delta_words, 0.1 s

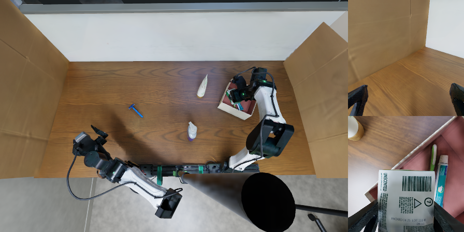R 355 766 391, -14 94 32, 93 1 38, 53. L -409 667 141, -71 9 70, 70 0 71, 92. Camera 903, 0 95 33, 100 0 0

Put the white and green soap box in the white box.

R right 56 up 10 away 27 tipaway 1 cw 3 close 16
